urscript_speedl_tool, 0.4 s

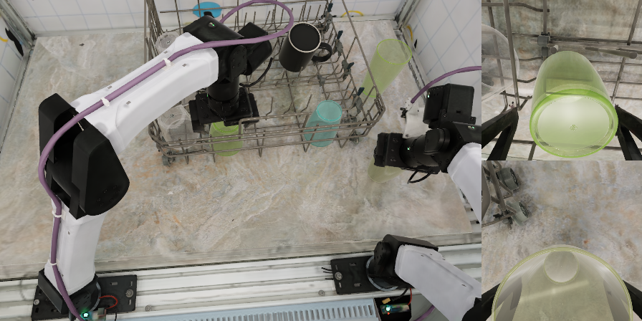R 338 601 306, 7 92 39, 99 -1 -16, 74. L -33 571 361, -2 100 7, 98 1 20, 86. Camera 686, 0 90 44, 100 0 0

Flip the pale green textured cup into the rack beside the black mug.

speedl(in_tool([0.024, -0.026, -0.146, 0.10, 0.02, 0.05]), a=5) # right
rq_move(113) # right
speedl(in_tool([0.021, 0.045, -0.114, -0.26, 0.12, -0.09]), a=5) # left
rq_move(0) # left
